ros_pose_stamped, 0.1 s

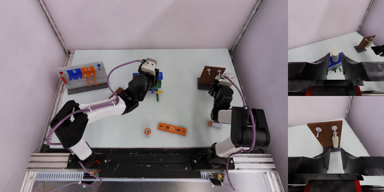R 389 -373 121, 95 -24 -18, -25 -97 0, 37. L 381 -17 258, 92 -38 -5, -38 -92 0, 38. Camera -179 16 960, 51 2 -86, 1 -100 -1
right_pose: {position: {x: 0.3890, y: -0.3732, z: 0.1209}, orientation: {x: 0.761, y: -0.097, z: 0.637, w: 0.078}}
right_gripper: {position: 0.0374}
left_pose: {position: {x: 0.3812, y: -0.0169, z: 0.2581}, orientation: {x: 0.710, y: -0.142, z: 0.677, w: 0.134}}
left_gripper: {position: 0.0382}

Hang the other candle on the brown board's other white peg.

right_pose: {position: {x: 0.3890, y: -0.3735, z: 0.1208}, orientation: {x: 0.761, y: -0.097, z: 0.636, w: 0.079}}
right_gripper: {position: 0.0375}
left_pose: {position: {x: 0.3811, y: -0.0169, z: 0.2581}, orientation: {x: 0.709, y: -0.141, z: 0.677, w: 0.134}}
left_gripper: {position: 0.0378}
